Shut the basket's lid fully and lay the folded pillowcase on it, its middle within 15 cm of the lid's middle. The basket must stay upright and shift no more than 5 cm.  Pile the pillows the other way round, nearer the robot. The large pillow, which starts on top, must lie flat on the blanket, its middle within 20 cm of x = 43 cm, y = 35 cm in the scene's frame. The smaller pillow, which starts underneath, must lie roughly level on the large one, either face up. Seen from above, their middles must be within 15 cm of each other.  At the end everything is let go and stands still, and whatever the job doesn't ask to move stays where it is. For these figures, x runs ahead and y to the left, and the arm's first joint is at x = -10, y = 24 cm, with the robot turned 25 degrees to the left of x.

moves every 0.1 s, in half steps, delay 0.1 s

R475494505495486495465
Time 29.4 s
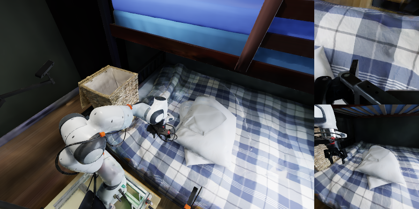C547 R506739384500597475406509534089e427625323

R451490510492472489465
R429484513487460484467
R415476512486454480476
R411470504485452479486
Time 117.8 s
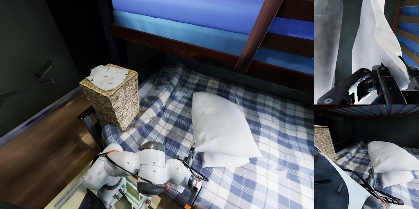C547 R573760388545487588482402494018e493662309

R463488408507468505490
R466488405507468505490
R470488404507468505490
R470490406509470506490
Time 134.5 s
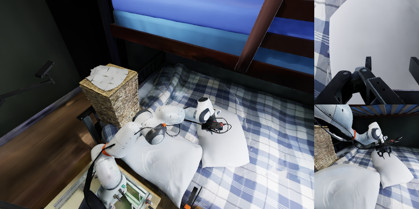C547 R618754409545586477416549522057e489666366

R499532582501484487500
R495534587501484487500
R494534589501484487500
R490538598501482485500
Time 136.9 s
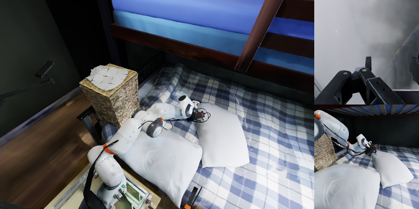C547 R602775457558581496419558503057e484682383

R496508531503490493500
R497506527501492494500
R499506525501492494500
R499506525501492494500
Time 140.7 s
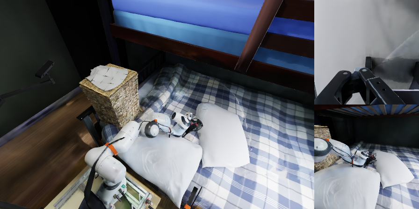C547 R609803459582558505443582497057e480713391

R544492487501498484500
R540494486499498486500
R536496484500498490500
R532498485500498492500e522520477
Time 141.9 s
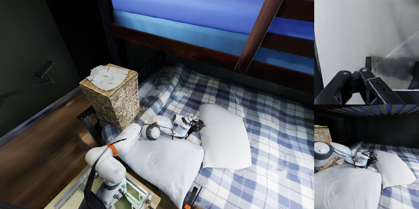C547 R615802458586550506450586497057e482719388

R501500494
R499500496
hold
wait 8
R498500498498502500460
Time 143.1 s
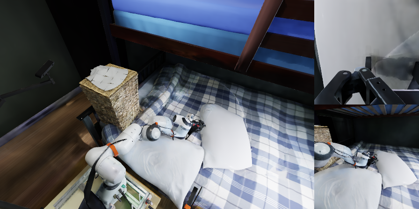C547 R616802458586550506450586497057e483719388

R498500498498502500460
R498500498498502500460
R498496500500500500460
R496496503500500500465
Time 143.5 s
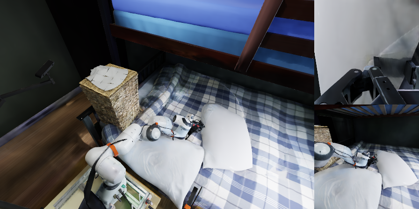C547 R616803457586550506450586497031e483719388

R497496505500500500474
R497498505500500500480
R497498505500498500483
R497498507500498500483
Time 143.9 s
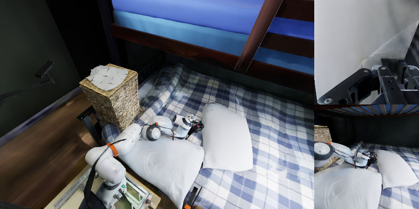C547 R616803457586550505450586497017e483719388

R497498507500498500483
R497498507
R497498507
R497498507
R497498507
R497498505
R497498505
R497498507
R497500507
R497500507
R497500507
R497500507
R497500507
R497500507
R497500507
R497500507
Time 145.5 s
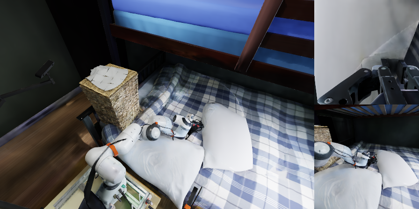C547 R616802457586550505450586497017e483718388

R497500507
R497500505
R505474505499500506490
R513448503498500511490
R516416501497500517490
R520392496499500523490
R517370492497500527490
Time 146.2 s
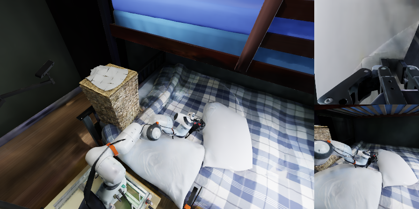C547 R617797458584554506446584497017e484714387

R512360487496502531485
R505352483493502536485
R495350485492500540485
R485394489494498532490
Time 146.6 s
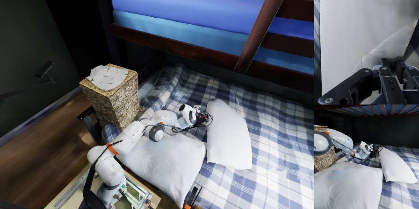C547 R621777458576565505435576497015e488700384

R481440490494498522490
R481484488494498511490
R485510485495500507490
R490512482495502505490
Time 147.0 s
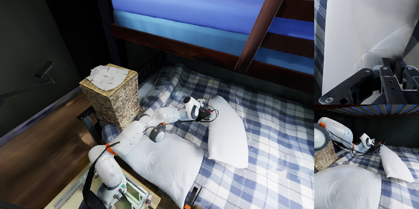C547 R620766459569572506428569496014e489691381

R494504481497502505490
R500496482
R502490481
R505490485
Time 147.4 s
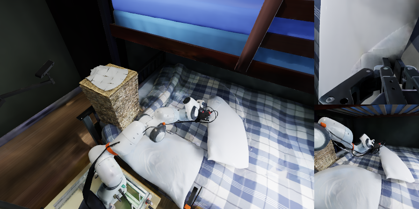C547 R618768458567574506426568496012e489690380

R502492491
R501498496
R502502500498500498491
R505506497
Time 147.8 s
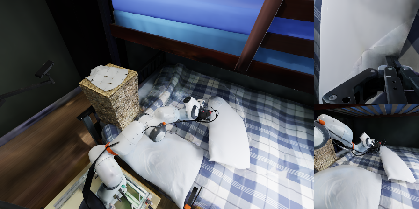C547 R618766457567574505426567495002e489688380

R504510499
R500500500500500500500
R500500500
hold
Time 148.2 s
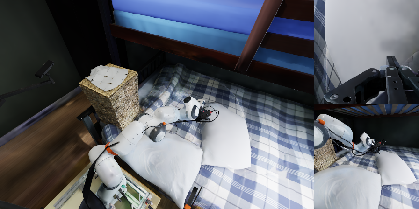C547 R618765456567574504426567494001e489688379

hold
R488526490500502500540
R474550481500506500540
R464568475502508500540
R458578476504510497540
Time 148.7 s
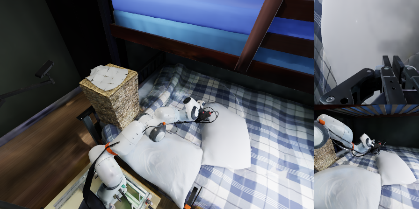C547 R617770454567574502426567494016e489688380

R456582476505510497536
R461572481505508497528
R475576489507506494519
R489582496507504494510
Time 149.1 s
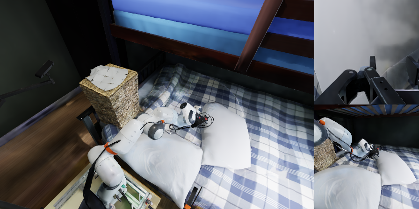C547 R611782450567574499426567496051e487688382

R498568502507504494500
R504570509507502493500
R510562516506500491500
R513556522506500491500
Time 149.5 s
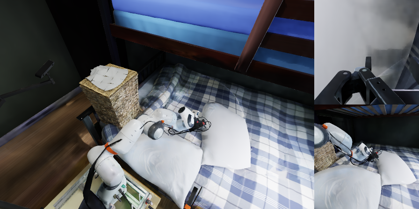C547 R609793446566575498425566497057e487692384

R514538528506500491500
R516532529508498490500
R516526529508498488500
R516526527508498488500
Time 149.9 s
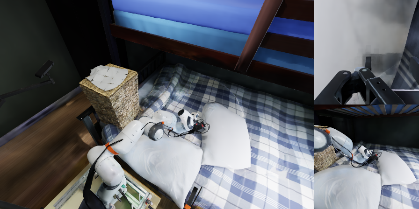C547 R609799446567574498426567497057e487697384

R514522528508498490500
R510522531506498491500
R510520531506498491500
R510520529506498491500
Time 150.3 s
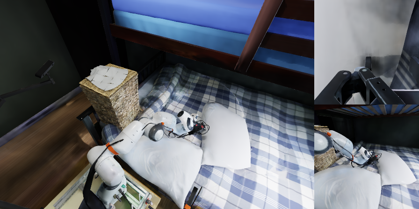C547 R610802446568573498427568497057e487700385

R512522528508498490500
R510520527508498490500
R510514527508498490500
R508508527506498491500
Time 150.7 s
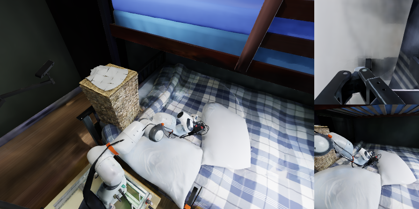C547 R610805446569572498428569498057e487703385

R508504529507498493500
R506502529507498493500
R506502527507498493500
R505504524505498495500
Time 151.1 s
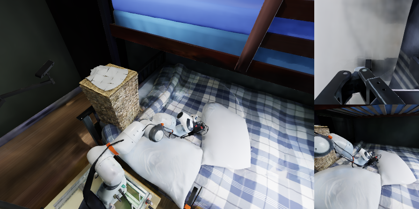C547 R611805447570571498429570498057e487704385

R504504518
R504502509
R505498503
R504496499
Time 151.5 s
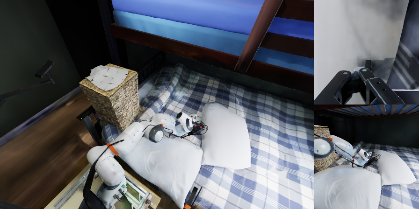C547 R611806450572570500430572499057e487707385

R502496498
R501498496
R499500496
R499500496
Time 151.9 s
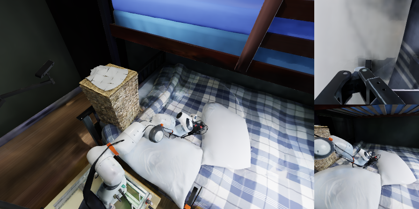C547 R612806450572569500431572499057e487708385

R499500496
hold
hold
hold
hold
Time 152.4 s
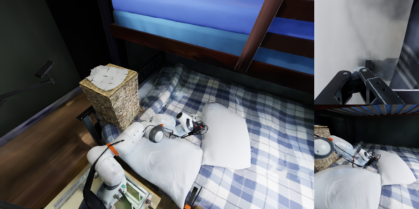C547 R612806449572569500431572499057e487708385

hold
R511502494502500498500
R524502489501500494500
R526502488501500494500
R532500489501500487500
R535500491500500482500
R538498488499500478500
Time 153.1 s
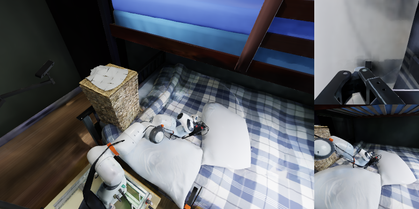C547 R614806448573569501431573500057e488709384

R536498488498500478500
R531494494499498476500
R527490501499498474500
R525486501498496472500
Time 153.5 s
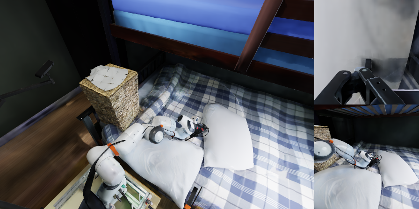C547 R618806445578563500437578501057e487712384

R525488501498496470500
R520494500499496474500
R515500501498496482500
R512504500497494486500
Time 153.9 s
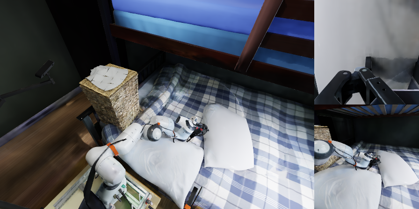C547 R620803445584555499445584502057e485715386

R512504498498494490500
R512502498498494492500
R511502496498496492500
R511502496499496494500
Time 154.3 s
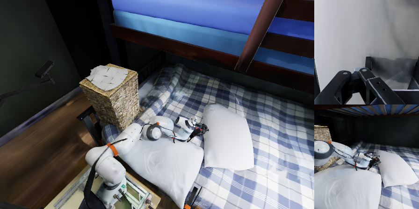C547 R620803446585552500448585501057e484717387

R509504494
R509504492
R506502491
R504502491
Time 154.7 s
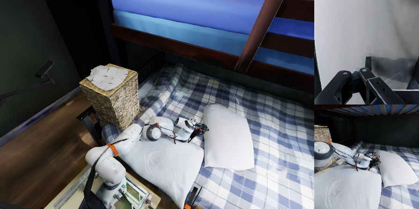C547 R621803446587550501450587499057e484718386

R505502493
R503502493
R503502495
R501502496
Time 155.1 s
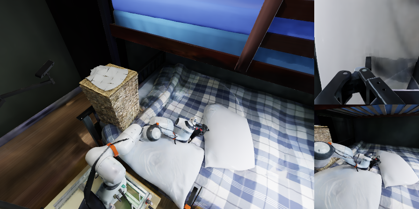C547 R622803445587550501450587499057e484718386

hold
hold
hold
hold
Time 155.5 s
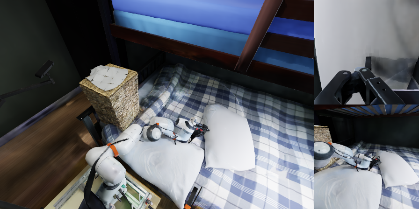C547 R622804445587550501450587499057e485718386

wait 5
Re516486487
Re533476471
Re546468456
R502492502e548470447
R499492504e546476446
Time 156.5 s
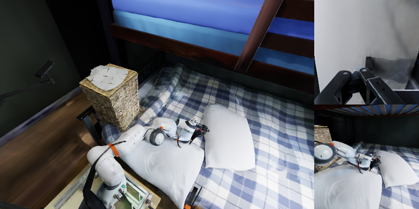C547 R622805444586550502450586498057e489716381

R492492512
R492492512
R492492512
R493492514
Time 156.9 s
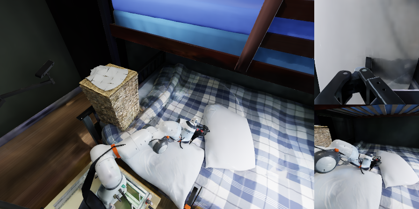C547 R623805443586551500449586501057e494714375

R493492514
R493492514
R494492511
R496492509
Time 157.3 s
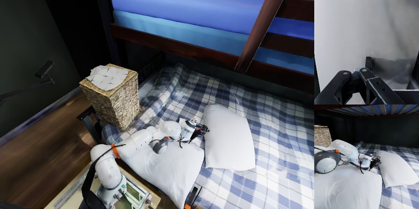C547 R622805444586550500450586500057e494714375

R497492505
R500492502
R502492498
R502494498
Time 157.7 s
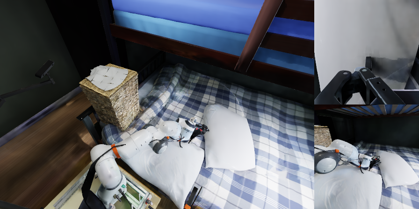C547 R622804445586550500450586499057e494714376

hold
hold
hold
hold
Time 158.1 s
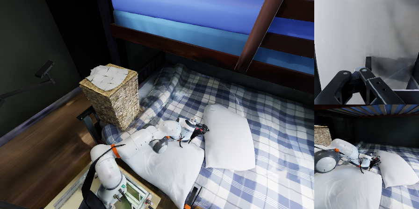C547 R622804445586550500450586499057e494713376

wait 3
R500506502
R498512502500496500500
R500516502
R504518499
R510516498
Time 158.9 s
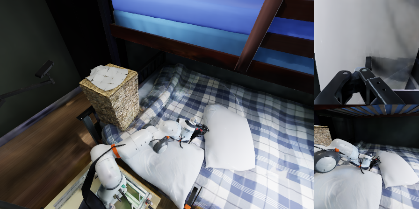C547 R621804445586551501449586499057e494713375

R516514497
R520510498
R524510495
R526510497
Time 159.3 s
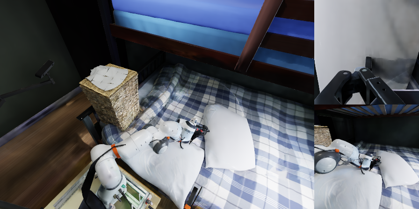C547 R622805443586551501449586499057e495714375

R528510496
R526510497
R522510496
R518510496
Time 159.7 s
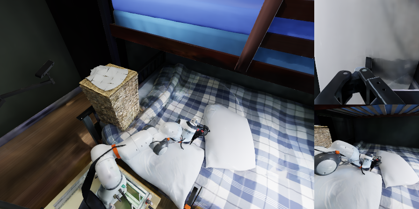C547 R624805443586551502449586499057e495715374

R516510497
R516510497
R516510497
R516510497
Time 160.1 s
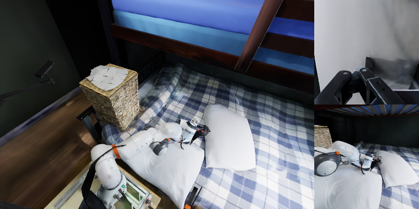C547 R624805443586551502449586499057e495716374

R513510495
R511510496
R511510496
R511510496
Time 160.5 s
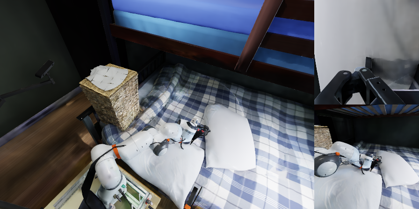C547 R624805443586550502450586499057e495717374

R511510496
R511510496
R511510496
R511510496
R511510496
R511510496
R511510496500500500460
R509510496500500500460
R511510496500500500460
R513504495500500498460
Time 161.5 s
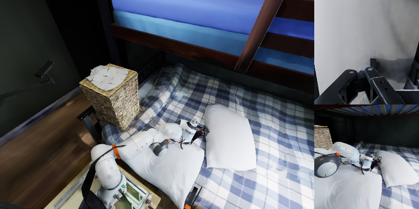C547 R624806443586551503449586499041e495718373

R516498497500500498465
R515492501499500496472
R511492502500500498475
R505496505500498498476
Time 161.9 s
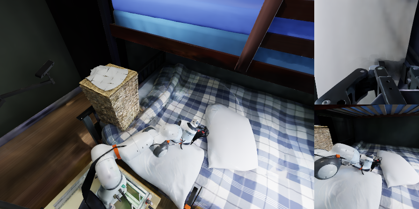C547 R625806442586551502449586499024e495720373

R501498504500498498476
R499498504
R497500505
R497500505
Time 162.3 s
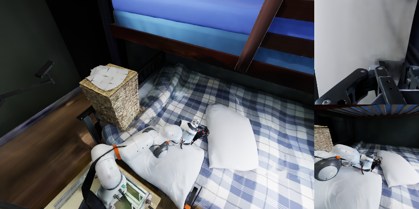C547 R626806442586550502450586500024e495721372

R497500505
R497500505
R497500505
R496500503
R496500503
R496500503
R496500503
R496500503
R496500503
R496500503
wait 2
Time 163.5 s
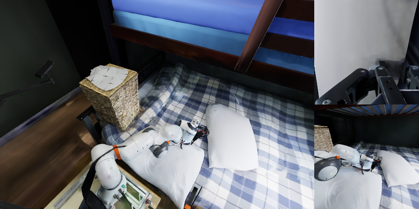C547 R626806443587550503450587499023e495721372

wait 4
R502482498501502504490
R504464497
R505444497499502506490
R507426494500502508490
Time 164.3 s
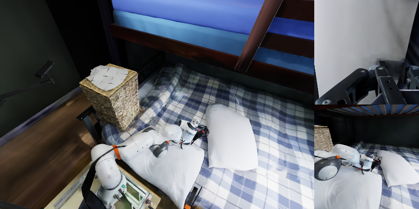C547 R626805443587550503450587498023e495720372

R513408493500502512490
R515392495499502515490
R519380494497502515490
R519376494497502517490
